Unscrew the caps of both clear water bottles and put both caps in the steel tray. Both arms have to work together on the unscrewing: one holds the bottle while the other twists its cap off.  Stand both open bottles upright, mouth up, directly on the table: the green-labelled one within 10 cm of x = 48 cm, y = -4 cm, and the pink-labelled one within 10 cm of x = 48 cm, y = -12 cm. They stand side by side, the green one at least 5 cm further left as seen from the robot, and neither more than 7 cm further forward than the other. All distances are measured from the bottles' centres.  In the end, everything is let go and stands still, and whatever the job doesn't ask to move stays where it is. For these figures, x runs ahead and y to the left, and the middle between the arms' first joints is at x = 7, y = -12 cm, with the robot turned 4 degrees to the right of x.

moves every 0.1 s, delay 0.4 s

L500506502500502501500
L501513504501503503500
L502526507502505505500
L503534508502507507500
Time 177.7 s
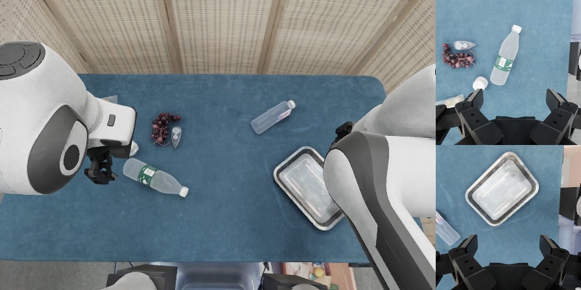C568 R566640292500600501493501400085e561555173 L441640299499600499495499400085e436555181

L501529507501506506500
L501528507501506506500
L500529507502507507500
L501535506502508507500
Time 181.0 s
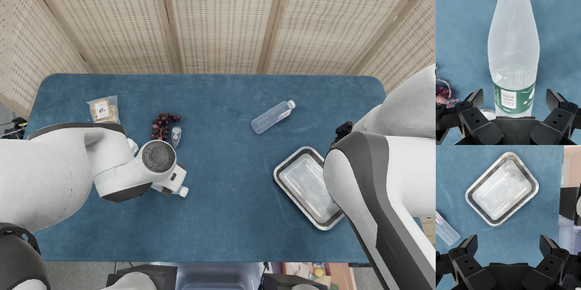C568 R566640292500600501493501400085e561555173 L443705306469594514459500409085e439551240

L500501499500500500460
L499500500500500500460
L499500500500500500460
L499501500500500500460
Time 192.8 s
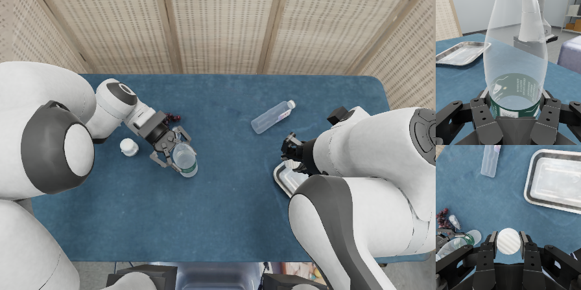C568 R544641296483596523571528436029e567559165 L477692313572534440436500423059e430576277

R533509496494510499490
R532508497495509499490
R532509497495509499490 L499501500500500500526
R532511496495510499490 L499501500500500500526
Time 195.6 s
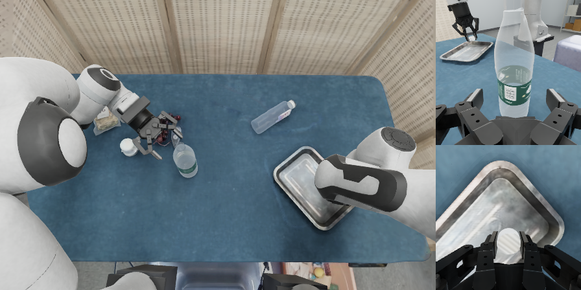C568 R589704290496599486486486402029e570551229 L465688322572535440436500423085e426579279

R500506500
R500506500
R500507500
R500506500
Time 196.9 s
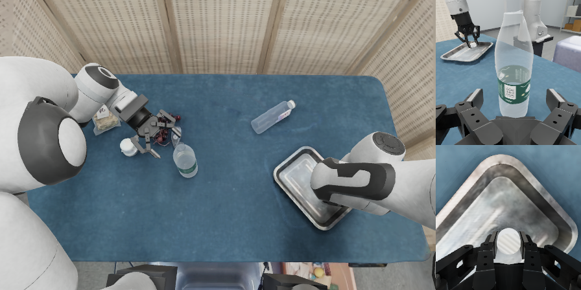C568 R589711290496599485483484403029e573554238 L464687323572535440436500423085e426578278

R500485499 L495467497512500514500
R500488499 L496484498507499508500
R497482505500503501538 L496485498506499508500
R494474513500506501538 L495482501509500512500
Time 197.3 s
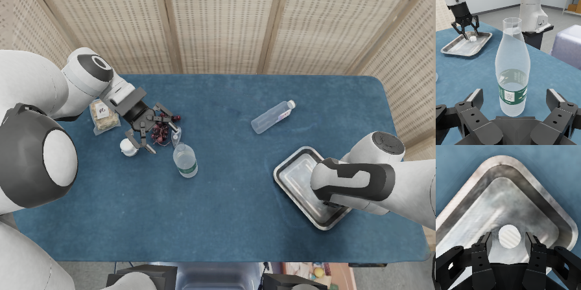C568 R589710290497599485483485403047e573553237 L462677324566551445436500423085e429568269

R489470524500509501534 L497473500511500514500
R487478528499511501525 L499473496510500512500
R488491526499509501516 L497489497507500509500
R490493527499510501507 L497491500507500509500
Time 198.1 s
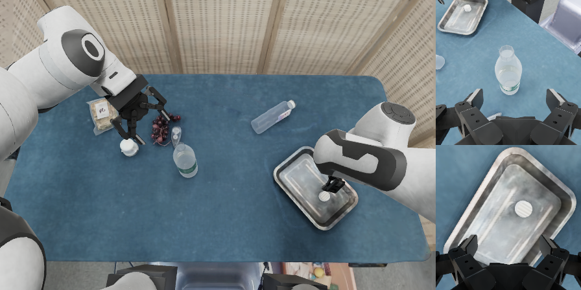C568 R585696303493599486467485407085e569551231 L458659324545581463436500423085e437551241

R488494531500511501500 L499485500508500510500
R487495531499511501500 L499484499508500510500
R487496532499512501500 L497486499507500510500
R487496533500511501500 L497487500507500509500
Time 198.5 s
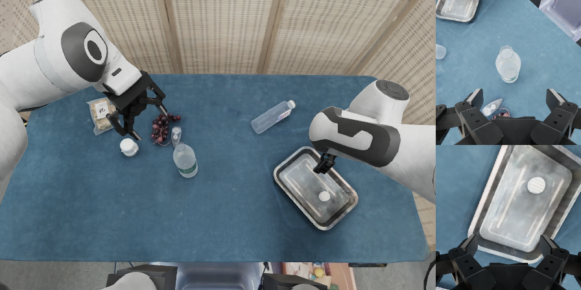C568 R580692316490599487452484414085e569553236 L457651324532591473436500423085e439549230

R487497532500511501500 L498491500506500506500
R487497532499511501500 L499494500504499504500
R487498533499511501500 L499497500503499503500
R487498533499511501500
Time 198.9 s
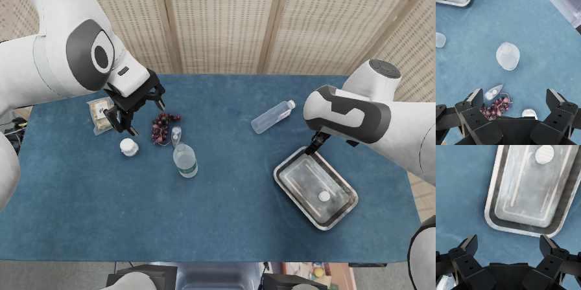C568 R575690330487599489438484423085e569556243 L456644325519597484436500423085e440547220

R487499532500512501500
R488498532500511501500
R493499518499506501500
R494499515499505501500
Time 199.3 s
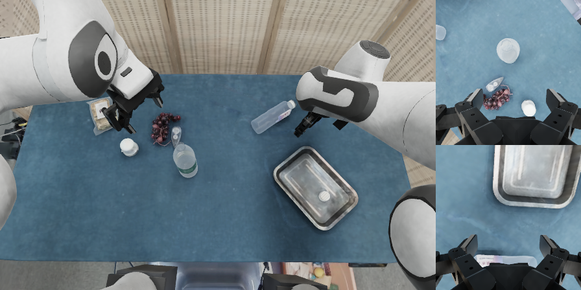C568 R570689343485599492427483434085e569560250 L456641325514598489436500423085e441547216

R494499516500507501500
R492499520500506501500
R493501515499505500500
R496500511499504500500
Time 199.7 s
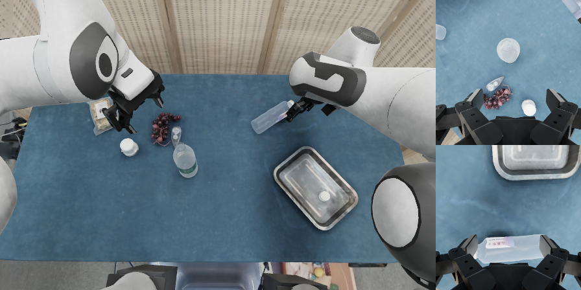C568 R567689354483598493419482444085e569564257 L456641325514599489437500423085e441547215

R496498509500503500500
R498499504
R499500504500502501500
R498500505500503501500
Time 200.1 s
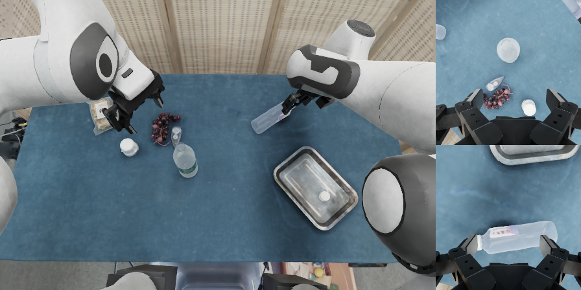C568 R564689360482598495415482451085e568567260 L456641325513599489437500423085e441547215

R496500508
R496499508499502500500
R497499506
R499499503496522499500
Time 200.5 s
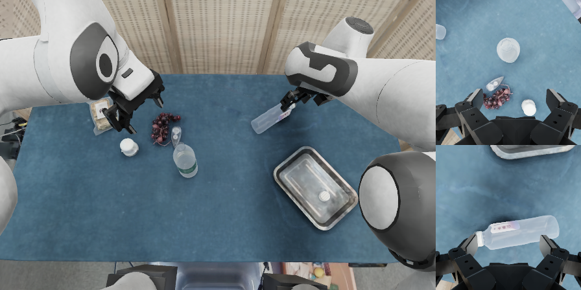C568 R564689362482598496413482453085e568568261 L456641325513599490437500423085e441547215

R500500500492542498500
R498500499491546498500
R497499500491546498500
R499498500491546498500
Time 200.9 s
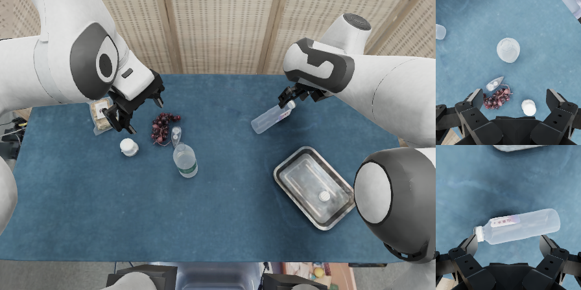C568 R563689365481598496410481462085e567570263 L456641325513599490437500423085e441547215

R499499500491546499500
R498499500495526499500
R499500500499505500500
hold
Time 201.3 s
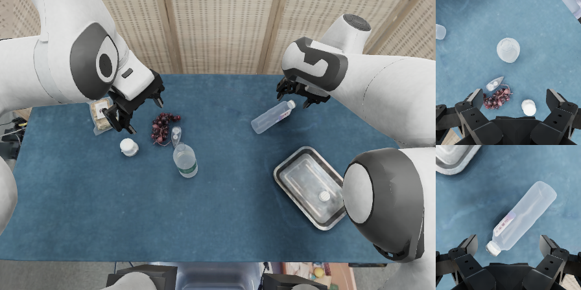C568 R563689365481598496406484531085e564570263 L456641325513599490437500423085e441547215

hold
hold
hold
hold
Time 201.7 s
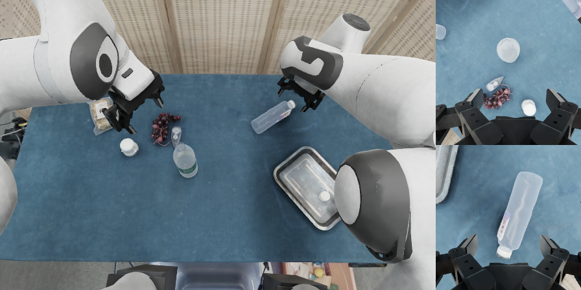C568 R563689365481598496420487559085e562570263 L456641325513599490437500423085e441547215

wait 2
R497504499498503502500
R494509499497506505500
R491518500495510508500
R488522500494512510500
R485526500493512511500e496518517
R484526500494513511500e493519516
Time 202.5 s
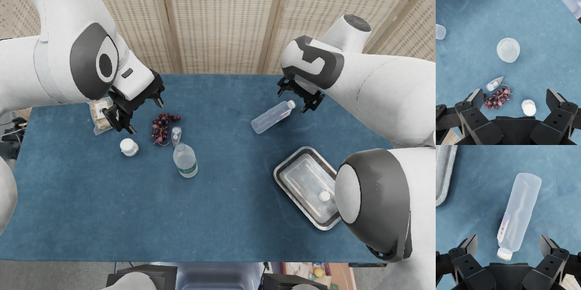C568 R562690365478598495423486562085e562571264 L456641325513599490437500423085e441547215

R484529499496509508500
R485531498497506505500
R492518500499503502500
R495508502
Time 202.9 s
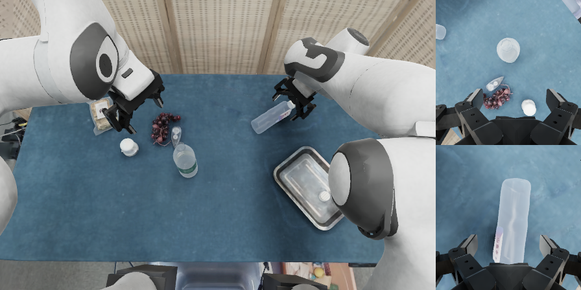C568 R556700364463592491438482576085e563576270 L456641325513599490437500423085e441547215

R497504501e488503502
R497505499500500500460e488503502
R498504499500500499460
R500499501500500500460
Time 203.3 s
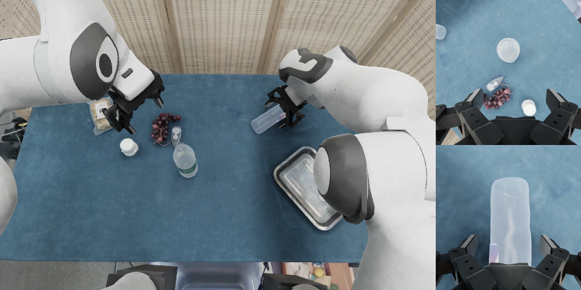C568 R551711363456589491445481581085e561583274 L456641325513599490437500423085e441547215

R503498501500500500460
R501499500500500500460
R500500500500500500460
R500500500500500500460
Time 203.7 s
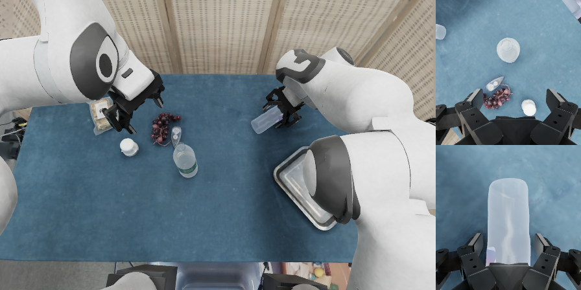C568 R550712363456590491445481581071e558583275 L456641325513599490437500423085e441547215

R501500500500500499460
R501500500500500499460
hold
hold
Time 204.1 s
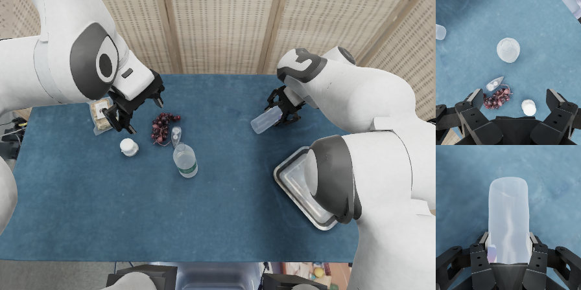C568 R550712363456589491445481581049e558583275 L456641325513599490437500423085e441547215

hold
hold
R500493499
R500486499
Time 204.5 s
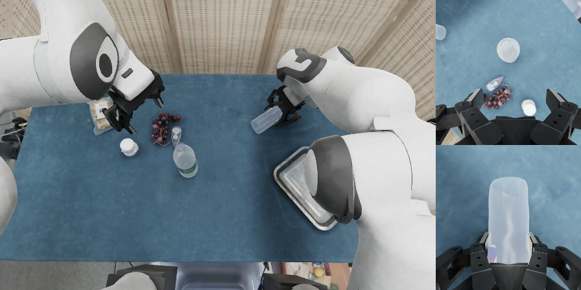C568 R550712363457590491445481581049e558583274 L456641325513599490437500423085e441547215

R497475497502497500490
R494469495504494500490
R491473490507490499490e489479481
R490480488509487499490e488480481
R487486487510486499490
R488486488511486499490
